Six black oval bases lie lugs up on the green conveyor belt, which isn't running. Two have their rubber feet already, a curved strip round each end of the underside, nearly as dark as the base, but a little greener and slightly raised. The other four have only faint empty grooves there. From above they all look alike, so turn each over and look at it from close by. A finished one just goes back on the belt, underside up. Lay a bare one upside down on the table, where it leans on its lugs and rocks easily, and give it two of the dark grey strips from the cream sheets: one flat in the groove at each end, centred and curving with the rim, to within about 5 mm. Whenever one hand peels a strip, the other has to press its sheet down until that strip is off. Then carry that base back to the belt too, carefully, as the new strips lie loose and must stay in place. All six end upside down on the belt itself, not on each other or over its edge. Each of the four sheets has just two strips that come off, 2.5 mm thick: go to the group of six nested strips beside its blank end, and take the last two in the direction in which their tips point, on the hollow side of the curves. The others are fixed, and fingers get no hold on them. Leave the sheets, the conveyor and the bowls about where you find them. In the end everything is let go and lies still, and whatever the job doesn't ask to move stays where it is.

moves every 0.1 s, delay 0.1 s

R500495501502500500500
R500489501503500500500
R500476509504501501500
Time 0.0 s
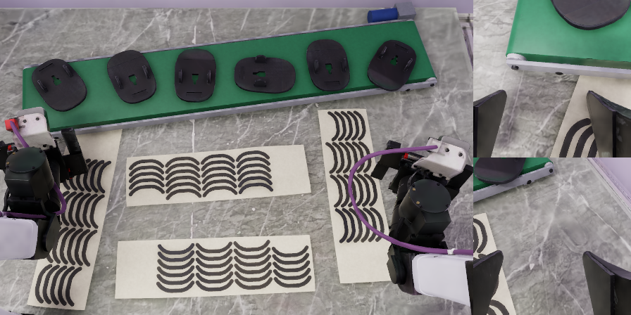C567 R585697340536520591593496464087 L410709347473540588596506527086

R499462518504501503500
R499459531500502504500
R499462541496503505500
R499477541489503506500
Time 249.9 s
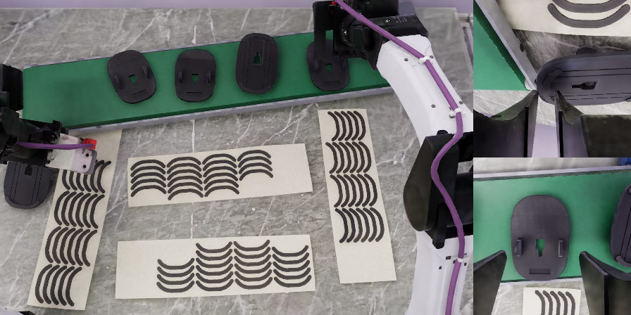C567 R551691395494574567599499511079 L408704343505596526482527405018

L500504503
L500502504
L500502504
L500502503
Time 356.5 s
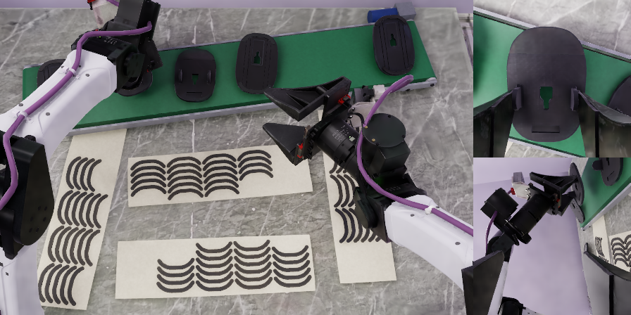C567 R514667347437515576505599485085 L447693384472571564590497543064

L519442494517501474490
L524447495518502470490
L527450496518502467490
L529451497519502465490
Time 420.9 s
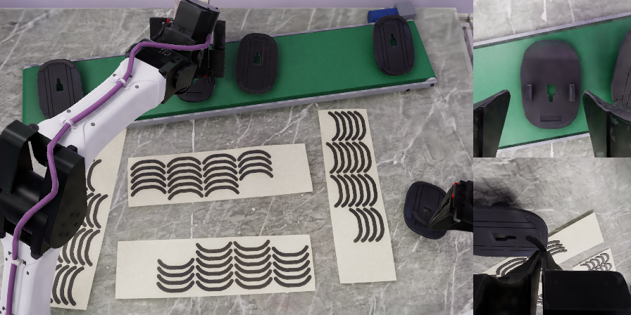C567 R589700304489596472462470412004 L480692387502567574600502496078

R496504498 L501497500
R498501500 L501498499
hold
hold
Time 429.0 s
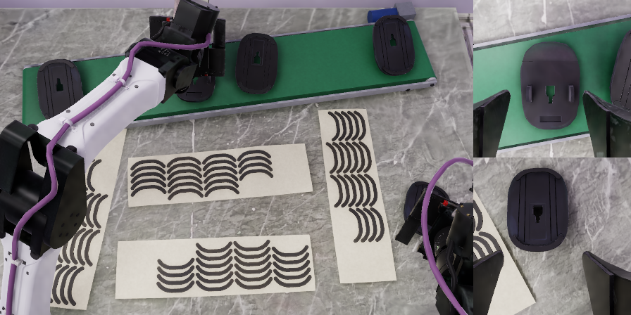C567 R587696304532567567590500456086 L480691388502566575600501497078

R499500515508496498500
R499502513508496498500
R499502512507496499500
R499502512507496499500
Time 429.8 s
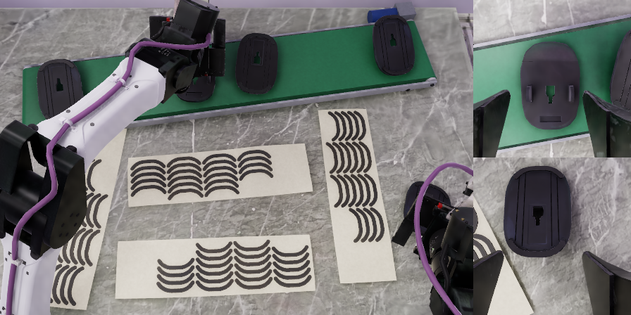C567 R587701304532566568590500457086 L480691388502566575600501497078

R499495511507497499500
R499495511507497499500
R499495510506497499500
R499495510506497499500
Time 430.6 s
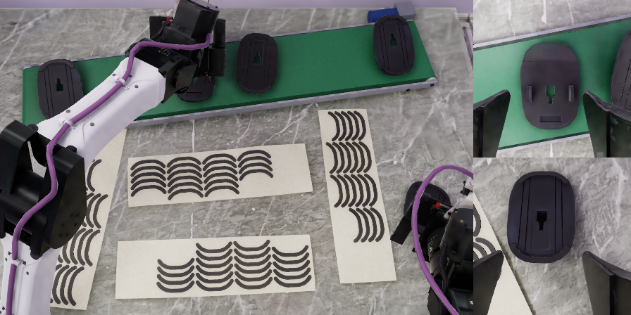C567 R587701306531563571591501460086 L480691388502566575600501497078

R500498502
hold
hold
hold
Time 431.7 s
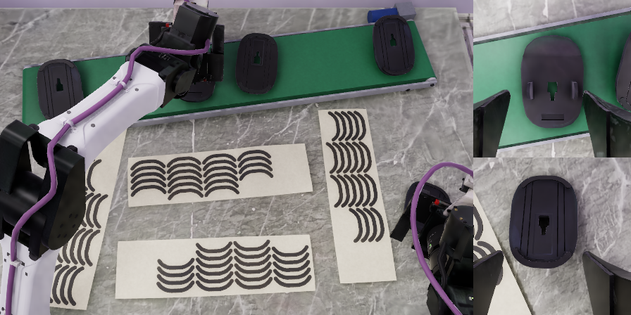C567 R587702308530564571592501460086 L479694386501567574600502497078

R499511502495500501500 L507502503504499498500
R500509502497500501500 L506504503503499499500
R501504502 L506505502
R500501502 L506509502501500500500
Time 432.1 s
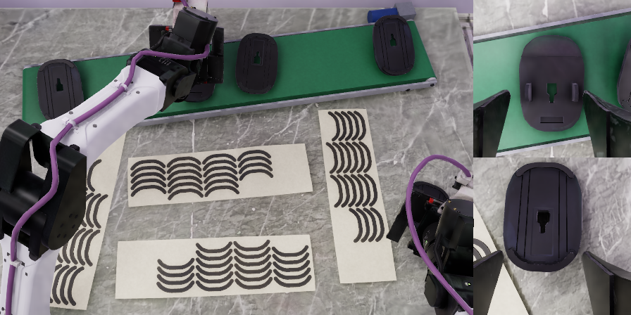C567 R587707307529569566592499461086 L479696387501566575600501498078

R499499502 L506514501500500501500
L506517501499500501500
L506516501
L506520500
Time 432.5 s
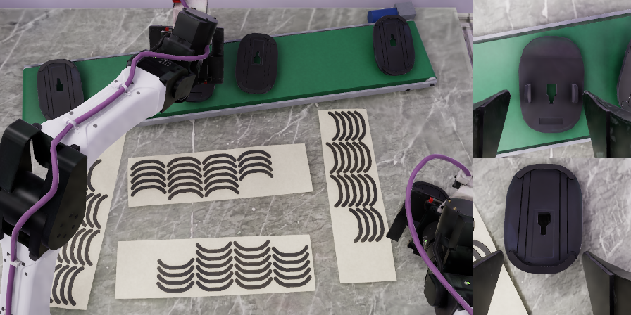C567 R587707308529569567592500461086 L479696387501566575600500498078

L506523500498500502500
L505525500
L505526500498500502500
L505529500498500502500
L505531500497500502500
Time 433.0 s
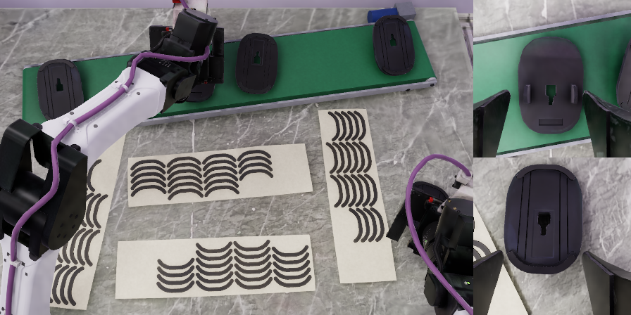C567 R587706308529568567592500461086 L479696387502565576600500498078

L505532500497500502500
L505530500497500502500
L505528499498500502500
L505526499498500502500
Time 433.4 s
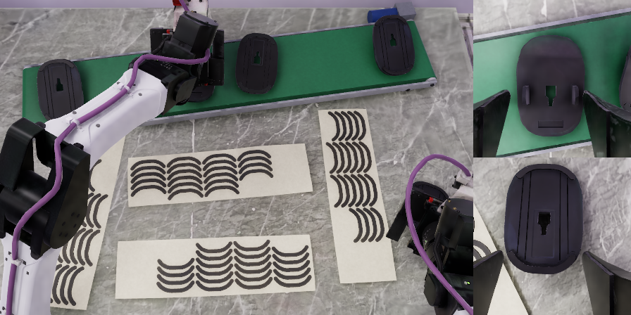C567 R587707308529569567592500461086 L479698387502566575600500498078

L505526499498500502500
L505523500498500502500
L505523500498500502500
L504522499497500502500
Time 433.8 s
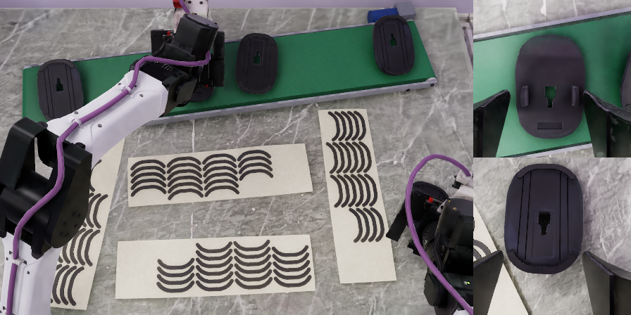C567 R587707308529569567592500461086 L480700387501566575600501498078

L502515499
L500504500
L500504500
L500504500
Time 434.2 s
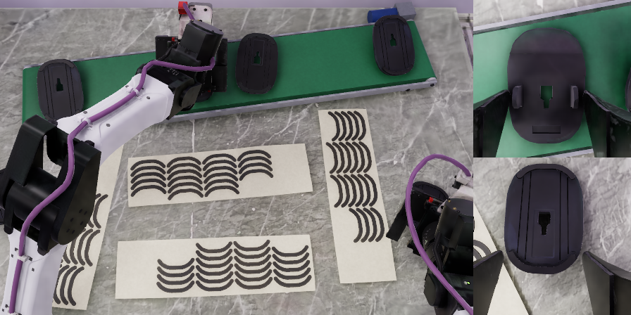C567 R587707308529569567592500461086 L480704387501567575600502498078

L500504500
L500503500
L500503500
R502499502 L500503500499500501471
R502499504501501499500 L499503499499500501471
R503498506 L497503498499500501479
R504496508503501498500 L499504497498501501486
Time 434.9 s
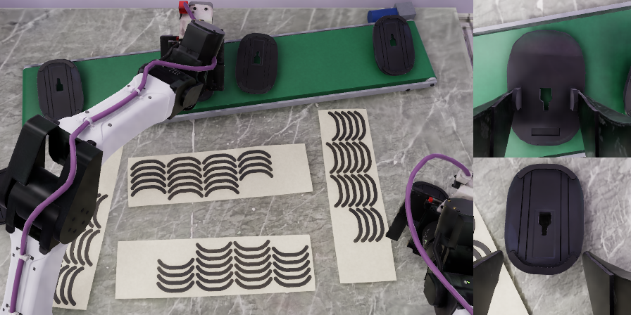C567 R587707308528569567592500461086 L481703387500566575600502499064

R505496507503502498500 L499504497498501501486
R504495505503501498500 L499504498498501501486
R504496503502501498500 L499504498
R504497501 L499504497
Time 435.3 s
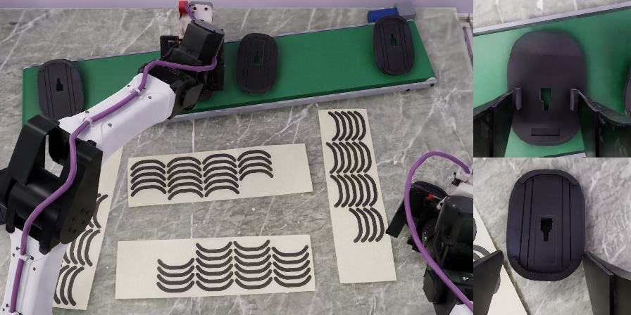C567 R587707310529568568592500461086 L481703387500566575600502499064

R503498501501501498494 L499503498
R503498501501501498494 L499503498
R503498501501501498492 L499503498
R503499500 L499503498
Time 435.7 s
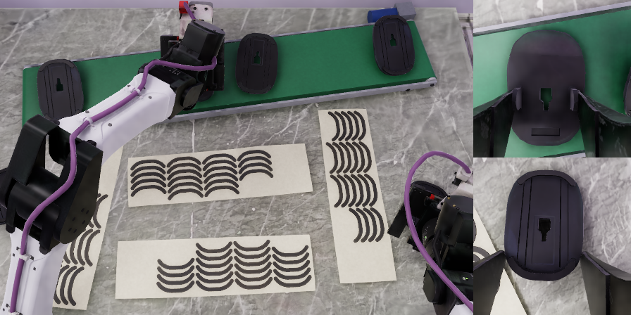C567 R587707310529567568592500460080 L481703387500566575600502499064

R502499500500501499492 L499499498500501500490
R501499500500500499493 L499494498
R501499500500500499487 L499481498503501498490
R501500500500500500487 L499467499505501497490
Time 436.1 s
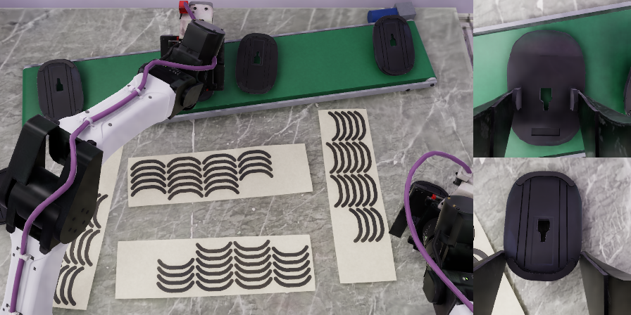C567 R588707310530567568591500459079 L481703387500566575600502499064

R500500500500500500487 L499453499508501495490
L499438500510501494490
L500437500511500494490
R500498501 L501425502513500491490
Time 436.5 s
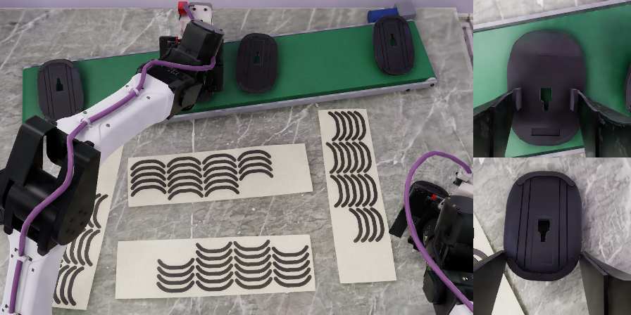C567 R588707310531567568591499459079 L480703386500567574600501498064

R500497501501500500490 L503417504516499487490
R500497501 L503424505515499487490
R500493502503500500490 L504426502514498481490
R500489503504500500490 L505432498512498476490
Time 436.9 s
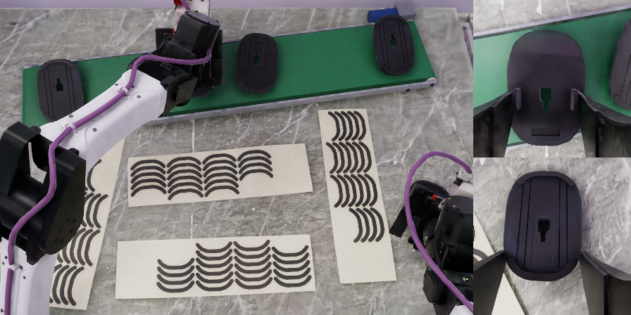C567 R588706310531566568591500459079 L481694385504565576600498497064

R500482504505499499490 L505438493509497470490
R499477504505499499490 L506436493509496465490
R495473511504498499490 L509434495510496462490
R492468518505497499490 L512433495511496460490
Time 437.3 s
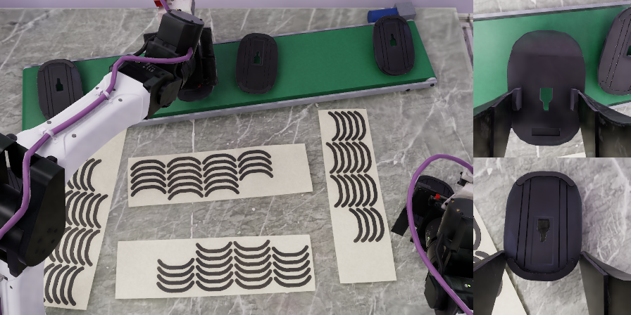C567 R588703311531563571591501459079 L480691380513567573598480501064

R487468531506494498490 L514434496512497461490
R482472538508492497490 L515435496512497462490
R484480534507494498490 L514436501513498468490
R483478539509493498490 L514436502513498469490
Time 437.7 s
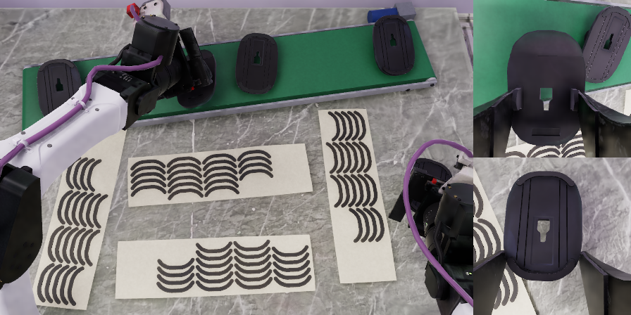C567 R585698317528560575594500465079 L481689375527565571589455507064

R483473545512493498490 L513435502514498469490
R482470550514493498490 L511437500513498470490
R479471553514492498490 L510436499513498470490
R478472553513491498490 L510434500514498469490
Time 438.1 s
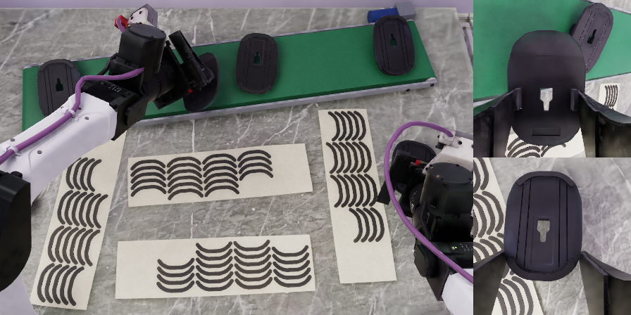C567 R580697326524558578596499471079 L482688373536561570579439512064

R479471551513491498490 L510434499514498470490
R478470552512491499490 L509435499514498470490
R476471553510490500490 L509434499514498469490
R475473551509489500490 L509434499514498471490
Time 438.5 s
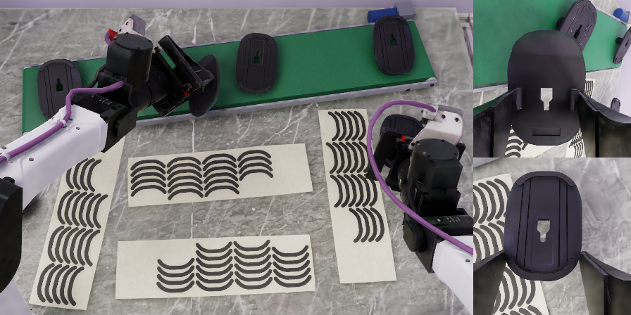C567 R576694339520553582597498478079 L483687370545556570565426517064

R472475551507488501490 L508434498514498470490
R470478549505487501490 L509433497515498470490
R471479546504488502490 L508434496515499470490
R470480547502487502490 L507435496515499470490
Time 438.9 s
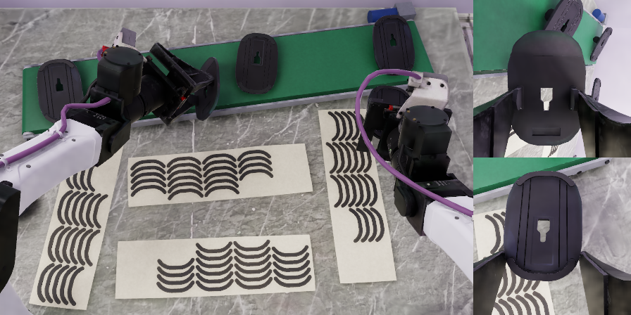C567 R571691352514551585599498485079 L485686367552549570549416522064

R470482545500487502490 L506434496515499469490
R470485542498487501490 L506434496515498471490
R469489540495487501490 L505434495515499471490
R468492538493486500490 L505434495516499472490
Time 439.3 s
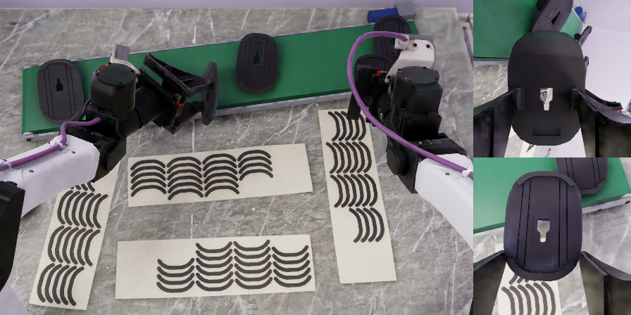C567 R566687366506551586600499493079 L485686365558540571531409526064

R470494535492487500490 L504436495516499473490
R469496535491487500490 L504438496515499477490
R469499534489486500490 L503441498515500480490
R472500529489487500490 L502444499515500483490
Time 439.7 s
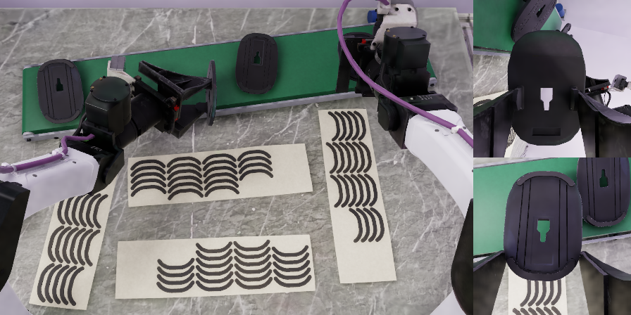C567 R560685379499555583600498502079 L486683363561531573515405527064

R473507523489488500490 L501449499515500487490
R476512515489489500490 L501453499514500489490
R478512511491491501490 L500456499513501491490
R481514507493492501490 L500458499513501492490
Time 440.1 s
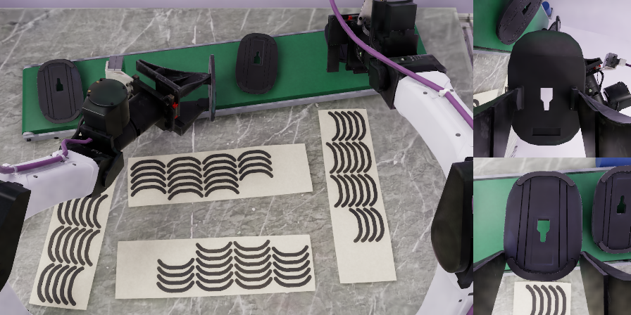C567 R556687389494562578600498509079 L487680363562525574508404525064

R485513503496494501490 L500461499512501493490
R486510503498494501490 L501465498511500495490
R486507504499495502490 L500469499509500496490
R486506504500495502490 L500480500507500498490
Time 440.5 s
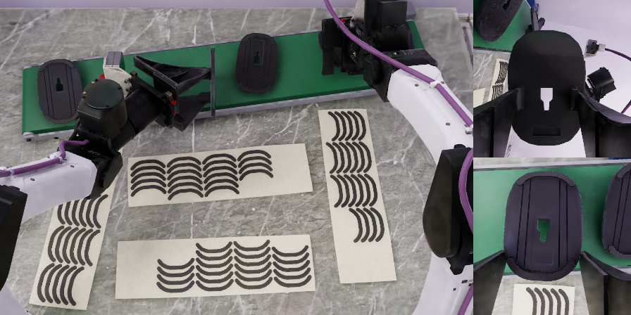C567 R555692389493567574599498512079 L487673363564517575503402519064

R487505504501495502490 L499493501
R487504504501496502490 L500503501
R487504504502496502490 L500506501
R488506503501496502490 L500507501
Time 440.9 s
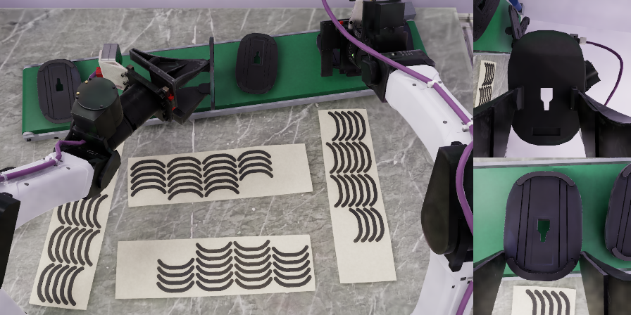C567 R554694390492567574599498512079 L487668363564511576501401513064

R488507502500496502490 L500507501
R488507500500496502490 L500507501
R489506500500496502490 L500506501
R489505500500496502490 L500506501
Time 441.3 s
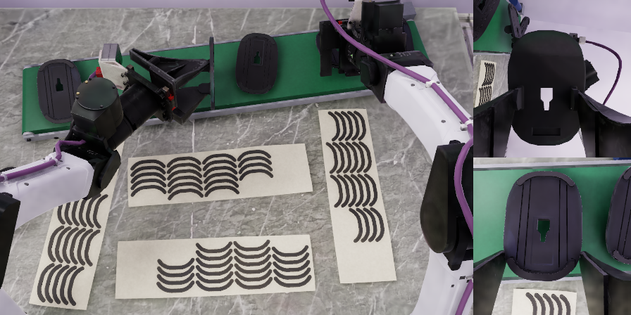C567 R554695391492566575599498512079 L487668363564511576501401513064

R489504500500496502490 L500506501
R489503500500496502490 L500506501
R490504500500496501490 L500506501
R492503499 L500506501
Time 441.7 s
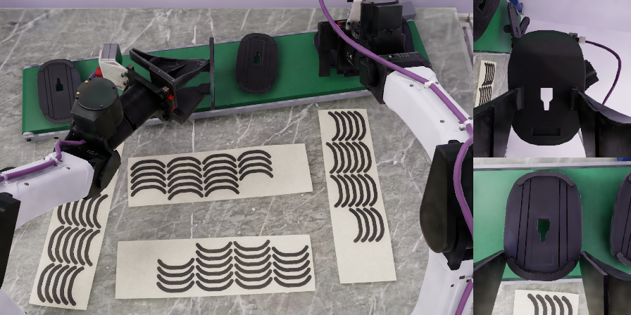C567 R553695391490566575599499514079 L487668363564511576501401514064

R496503499 L500504500
hold
hold
hold
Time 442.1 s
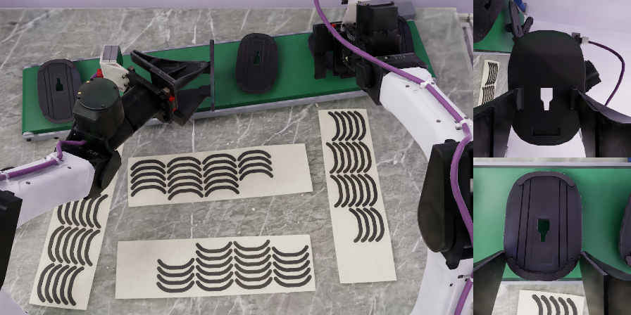C567 R551696390488566574599499517079 L487670363564513575502401515064

R502499501
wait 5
R501502500499501500490
R501504500
R501507500498501500490
R501508499
R501508499498500500490
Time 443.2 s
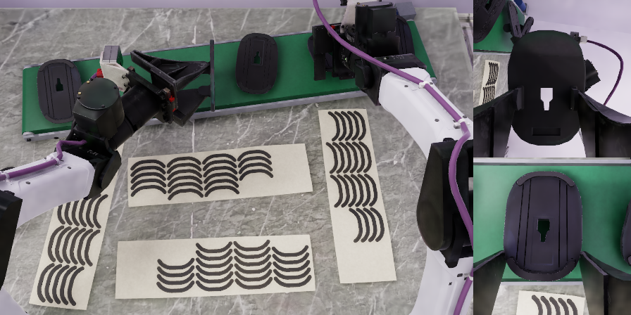C567 R551698390488567574599499517079 L487670363564513575502401515064

R501506499
R501507499498500500490
R501508499
R501511499497501500490
R500500500500500500490
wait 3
R500502500499500500505
R500504500
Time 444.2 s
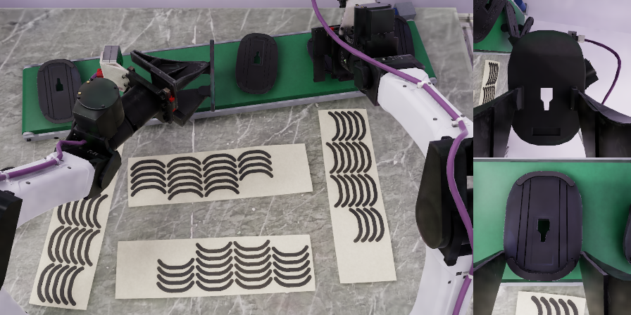C567 R551699390488567573599499517079 L487670363564513575502401515064

R500504500499500500508
R500504500
R500505500499500500514
R500504500
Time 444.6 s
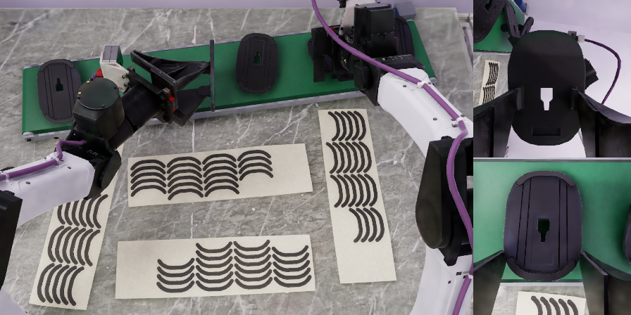C567 R551699390488567573599499517079 L487670363564513575502401515064

R500504500
hold
R500496500
R500495500
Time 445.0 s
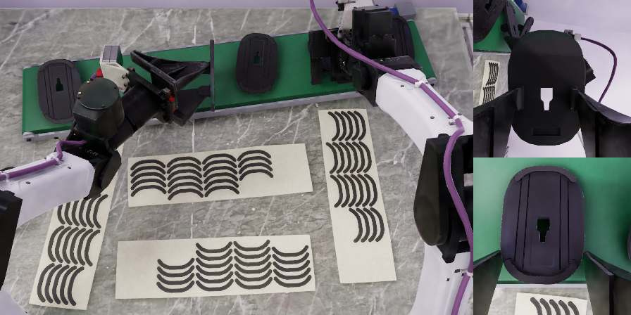C567 R551701390488569572599499517085 L487670363564513575502401515064

R500494500
R500492500
R500486501503500500500
R500480501504500501500
R500471501506500501500
R500462501508500501500
R500450501510500502500
R500442501512500502500
R499439498512500503500
R498439496512501504500
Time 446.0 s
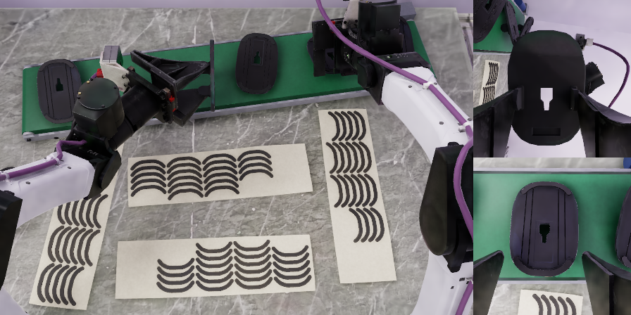C567 R551691391488563577599499517085 L487670363564513575502401515064

R493446491510502509500
R489453486508503513500
R481467479504504519500
R475479475501505524500
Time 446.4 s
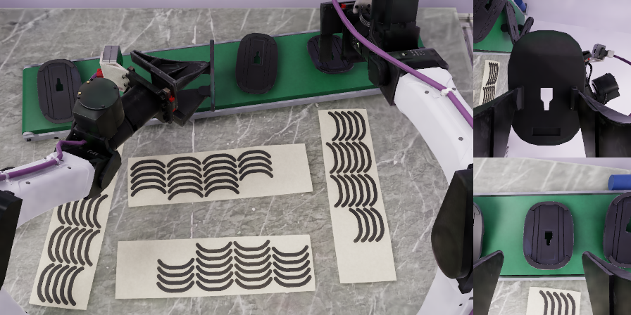C567 R550677389486555582599503515085 L487670363564513575502401515064

R469485473499505528500
R466487473498506531500
R465484473498506532500
R466481474499507533500
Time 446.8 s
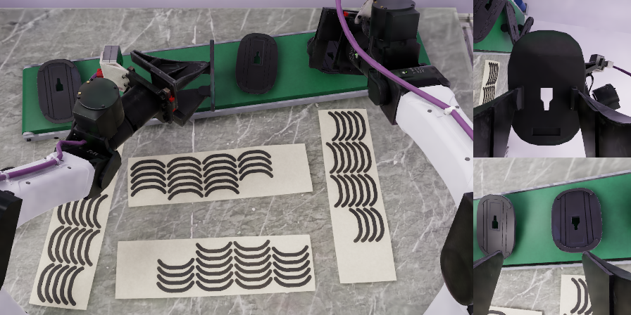C567 R543676382479553582596525508085 L487670363564513575502401515064

R466480474499507533500
R466480474500507534500
R466480475500507534500
R467480475499507534500
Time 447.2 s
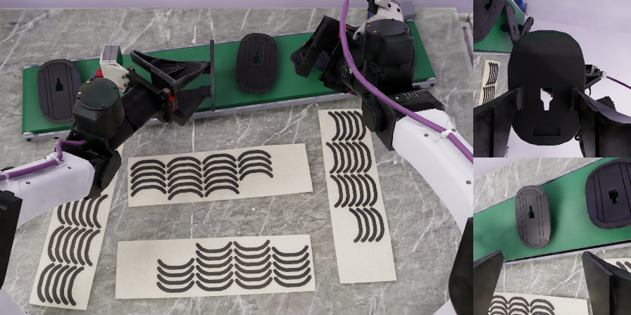C567 R534675374471548583586551501085 L487670363564513575502401515064

R467479476500507533500
R468478476500507533500
R468479475500507533500
R470478476499507534500
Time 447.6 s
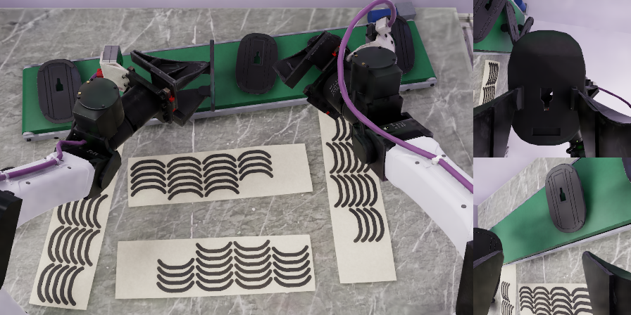C567 R525674366464541584568573494085 L487670363564513575502401515064

R471478477499508534500
R474478478499509534500
R474478478500510533500
R476478479500510533500
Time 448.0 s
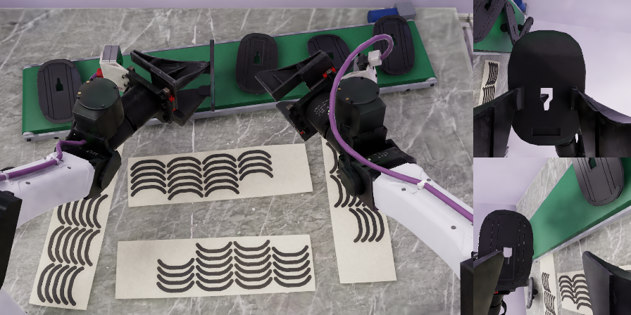C567 R515673359457533584544589488085 L487670363564513575502401515064

R485478487501509525500
R488478490501508523500
R491479492502508520500
R490483490501507518500
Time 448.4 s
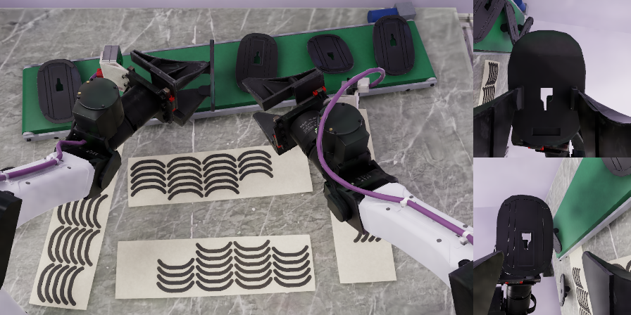C567 R508671354456524587523596485085 L487670363564513575502401515064

R491487491501506514500
R494487494501505512500
R496490496501505510500
R496493495500504509500
